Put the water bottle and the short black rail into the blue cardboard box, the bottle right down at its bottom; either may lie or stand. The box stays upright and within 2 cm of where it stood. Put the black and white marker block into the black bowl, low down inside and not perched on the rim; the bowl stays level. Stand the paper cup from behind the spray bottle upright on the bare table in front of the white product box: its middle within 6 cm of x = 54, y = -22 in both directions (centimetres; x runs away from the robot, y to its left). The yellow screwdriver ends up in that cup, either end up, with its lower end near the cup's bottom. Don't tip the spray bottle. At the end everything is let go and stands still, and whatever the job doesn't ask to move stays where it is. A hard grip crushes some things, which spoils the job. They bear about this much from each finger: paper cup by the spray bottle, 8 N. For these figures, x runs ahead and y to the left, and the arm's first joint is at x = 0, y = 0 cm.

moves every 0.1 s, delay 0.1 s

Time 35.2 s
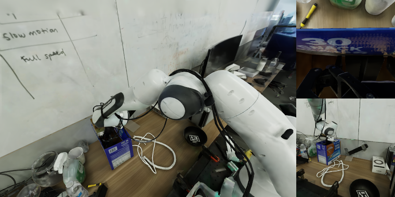C537 R419679365463588472439500580072e527555333

hold
R502501500
R502501500
R502501500
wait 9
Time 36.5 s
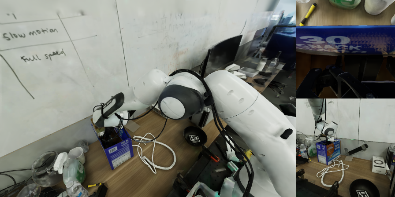C537 R419679365462588472440500580072e528554333

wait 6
R504488502
R507477505
R508457505
R509441504
R510423500
R511412497498499497500
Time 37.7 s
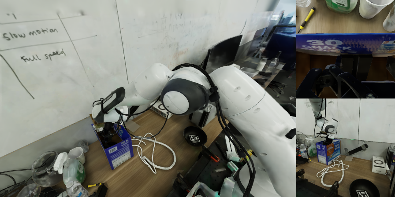C537 R418666367460587473439497580072e531547332

R511412487501491496500
R510418479504483496500
R506446467509471496500
R502473458513461496500
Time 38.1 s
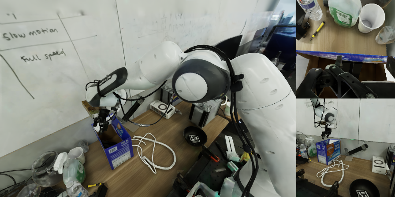C537 R418639361465588469425493566072e535535328

R498495454515454497494
R493506454515451498494
R489508457515450499493
R486507461516450499500
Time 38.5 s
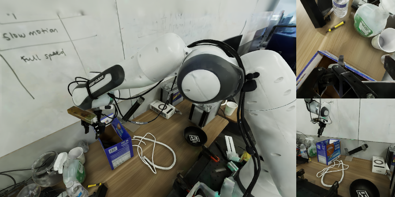C537 R418638347478593469405487527066e535533323

R484506463516449499500
R483506463516449499500
R482506464516449500500
R482506465516450500500
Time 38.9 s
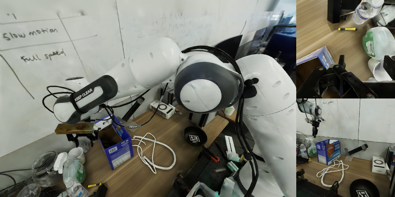C537 R414638332491597476405485473064e530535318

R482506465516450500494
R483506466517450499494
R482512463516452499493
R481519460516455499500
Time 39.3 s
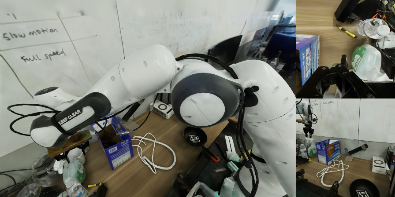C537 R410640316499600490436492423057e526539310

R481531462512467499500
R481540465509477499500
R482540477506488500500
R483536487504494501500
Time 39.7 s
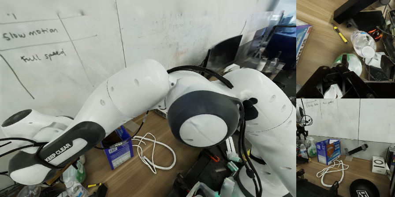C537 R408648303501600497456497410056e522543305

R485523499504498501500
R487512506504499501500
R488504509504500501500
R490501509503500501500
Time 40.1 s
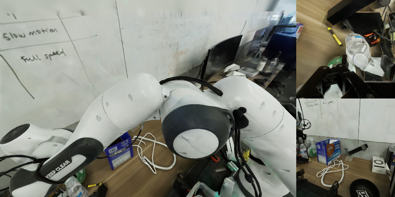C537 R407654301501600497458498409056e520547303

R491501509503500501500
R492502508503500500500
R494503507503500500500
R496503505
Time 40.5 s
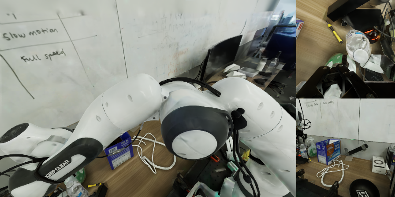C537 R404653302499600498458498409056e520548303

R499502503
hold
R502498500
R502498500
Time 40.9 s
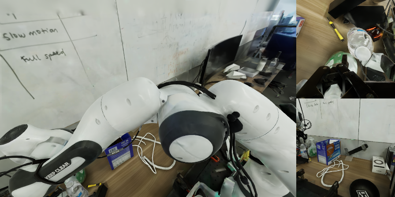C537 R404654303500600500459500409056e519550303

R502498500
R502499501
R502499500
R502499500
R502499500
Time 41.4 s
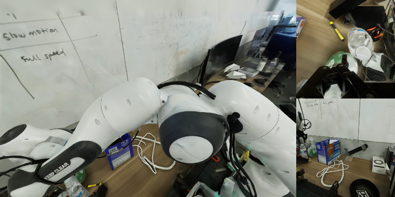C537 R404654303500600500458500409056e519550303

R502499500
R502499500
R502507498
R503514497
R502521497
R501526497
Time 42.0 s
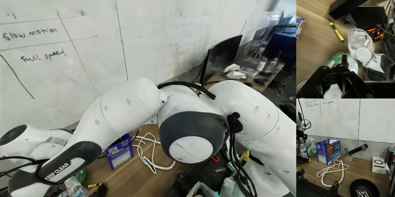C537 R405656303501600500458500409056e518551303

R498525499
R496522499
R495515500
R494509500
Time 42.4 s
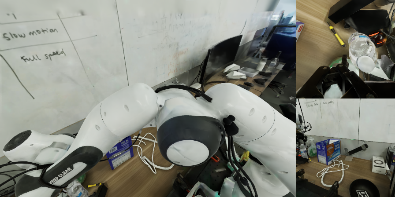C537 R406662302503600500458501409056e518553303

R494505500
R494503500
R494503500
R494503500
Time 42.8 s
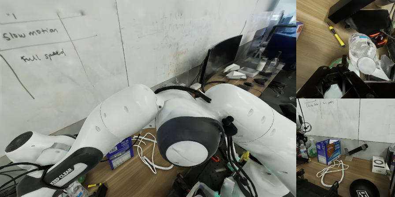C537 R406662302502600500458501409056e518553303

R495503500500500502460
R497504500500500501460
R499503500500500501460
R499502500500500500460
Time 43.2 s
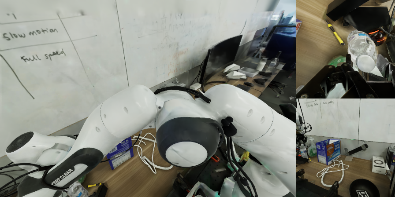C537 R404663302500600500458500409033e517554303

R500500500500500500466
R501500500500500499469
R501501501500500499469
R501501501500500499469
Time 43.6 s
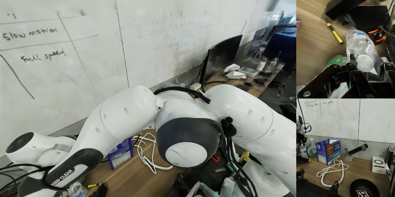C537 R404663302500600500458500409032e517554303

hold
hold
hold
hold
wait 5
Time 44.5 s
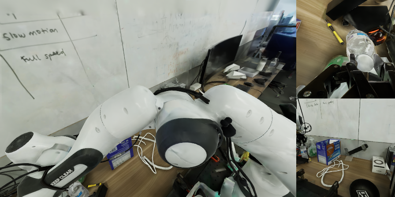C537 R404663302500600500458500409032e517554303

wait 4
R501489499
R501477499
R502457500500498500490
R501437501500496501490
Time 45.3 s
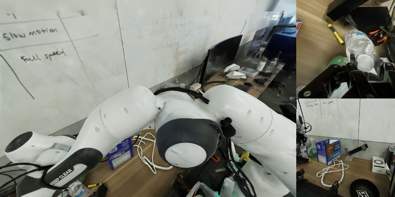C537 R405661303502600500458501409031e518553303

R503420503500488501490
R506411505499481501490
R511412509499471501490
R515416512498463501490
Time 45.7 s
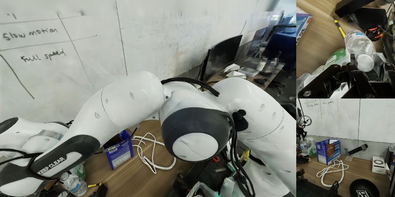C537 R405638306502600501475502403031e522544304

R517424515498458501490
R520431516498455501490
R521434515498454501490
R521436514499453501490
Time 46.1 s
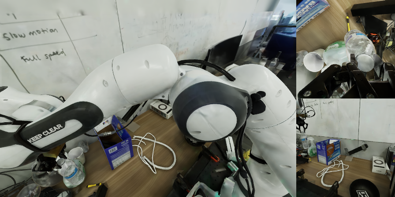C537 R407621312502600501512500401031e526537307

R522438514499453501490
R522439515499453501490
R525446519499452502490
R526451524499452502490
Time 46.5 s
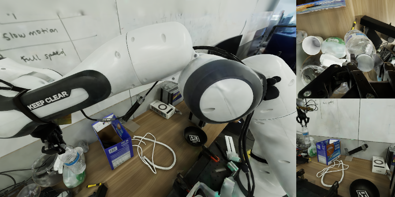C537 R413604320502600500560499420031e532530311

R531461530499452502490
R534469534500453502490
R539479539500453502490
R543486542500453502490
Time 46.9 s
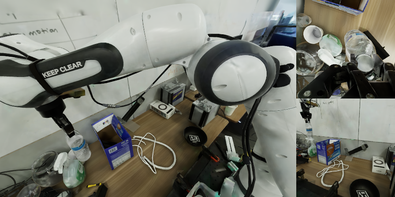C537 R421598333502600500589498454031e539525316

R545491545500452502490
R544494545500452503490
R541495543500453504490
R539495540500455504490
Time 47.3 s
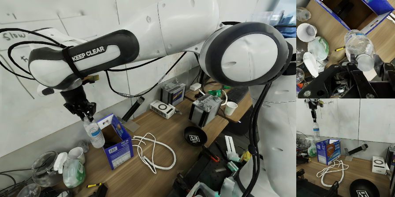C537 R432599349504600500600496493031e545521321

R532494529500463504490
R524492520500470504490
R513491505500480505490
R505490495500487505490
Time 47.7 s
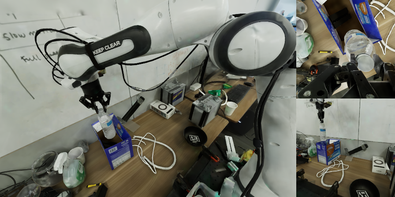C537 R441600361505600500597495523031e551518324

R500490489500492505490
R499490488500495505490
R498490489500496505490
R498490491500497505490
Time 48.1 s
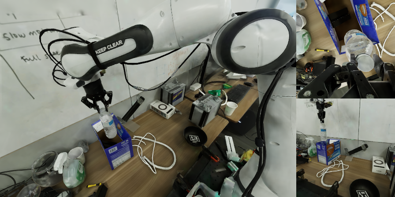C537 R441599360504600500596496528031e552517324

R500491492500498504490
R502494494
R503498496
R502501498
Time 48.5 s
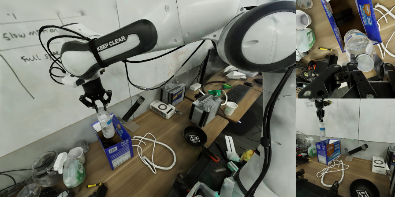C537 R441596358500600501595500530030e554515322

R500503500
R498503501
R497501501
R497500501
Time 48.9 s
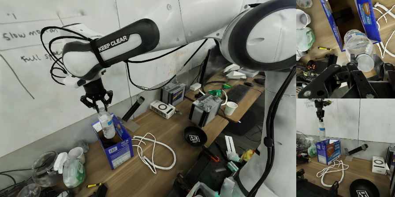C537 R442597358500600501595499530030e555514322

R497500500
R497500500
R497500501
R497500500
R497500500
R497512500
R497523500
R498543500
R500560499
R503570500
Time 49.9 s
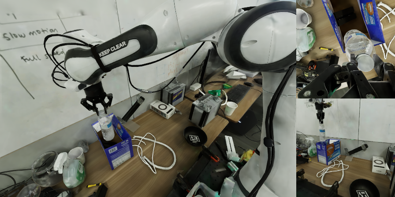C537 R440608357499600498595501530030e553517324

R505574502
R506571504503501498490
R506567504503501499490
R505563503503501499490
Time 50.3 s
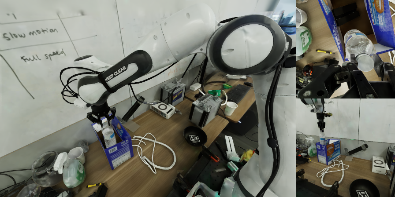C537 R440627357499600497595502531030e549521328

R505562503504501499490
R504560503504501498490
R504559502504501498490
R503549502504501499490
